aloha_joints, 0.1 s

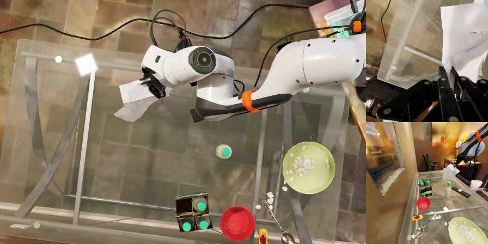R joints 1 35 -20 -93 18 156 -25, 774 -233 213, 46 -17 -87, 7 99 -16, 9. Camera 728 -5 1508, -1 -5 -100, -93 37 -1
[0.015, 0.611, -0.343, -1.628, 0.312, 2.729, -0.434, 0.10]

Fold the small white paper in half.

[0.013, 0.620, -0.343, -1.616, 0.313, 2.725, -0.432, 0.00]
